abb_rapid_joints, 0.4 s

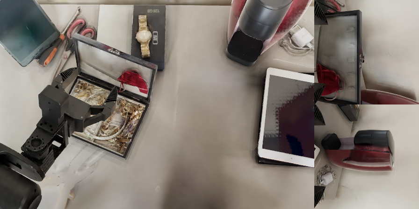R joints 24 -9 -47 -161 -27 62 38, 368 -331 218, 93 27 -27, 28 -96 1, 94. L joints 6 41 2 -137 47 48 1, 480 170 136, 80 -48 -36, -51 -86 1, 94. Camera 173 55 954, 27 -2 -96, -6 -100 0
T_ROB_R: MoveAbsJ [24.2,-8.8,-47.5,-160.6,-27.0,61.6,37.6], vmax, fine, tool0;
T_ROB_R: g_MoveTo 94.4;
T_ROB_L: MoveAbsJ [5.7,41.4,1.8,-137.5,46.9,47.7,0.9], vmax, fine, tool0;
T_ROB_L: g_MoveTo 94.4;

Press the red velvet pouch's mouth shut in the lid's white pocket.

T_ROB_L: MoveAbsJ [4.7,44.0,7.5,-140.4,53.1,54.0,-0.4], vmax, fine, tool0;
